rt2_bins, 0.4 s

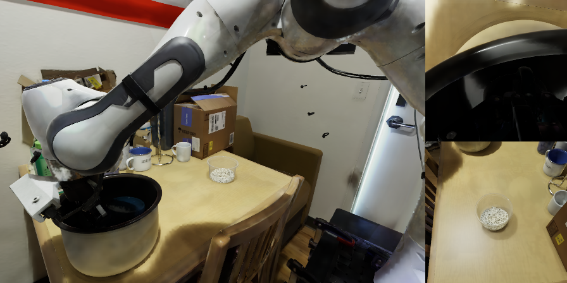R 592 353 76, 0 -15 -99, 100 7 -1, 14. Camera 137 500 454, 60 -73 -32, -76 -65 6

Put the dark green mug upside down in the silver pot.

0 128 129 120 128 128 129 255
